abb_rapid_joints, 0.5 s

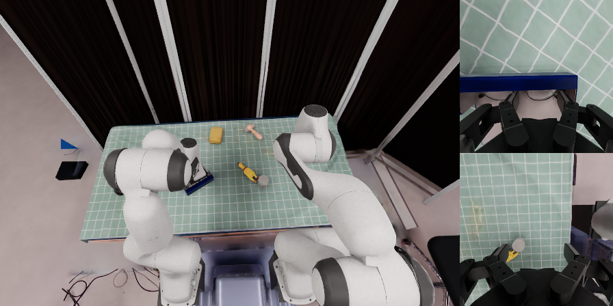R joints 0 -41 -1 -154 -1 113 46, 326 -253 299, -1 -1 -100, -100 1 1, 85. L joints -14 10 7 -152 9 158 88, 402 216 33, -6 9 -99, -54 83 11, 58. Camera -193 16 1187, 56 0 -83, -3 -100 -2
T_ROB_R: MoveAbsJ [0.4,-41.1,-0.5,-154.1,-0.8,112.5,45.8], vmax, fine, tool0;
T_ROB_R: g_MoveTo 85.0;
T_ROB_L: MoveAbsJ [-13.5,10.1,7.5,-151.8,8.6,157.6,87.7], vmax, fine, tool0;
T_ROB_L: g_MoveTo 58.1;

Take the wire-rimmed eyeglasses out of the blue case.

T_ROB_L: MoveAbsJ [-13.2,10.3,7.0,-151.9,7.5,158.4,88.5], vmax, fine, tool0;
T_ROB_L: g_MoveTo 56.9;
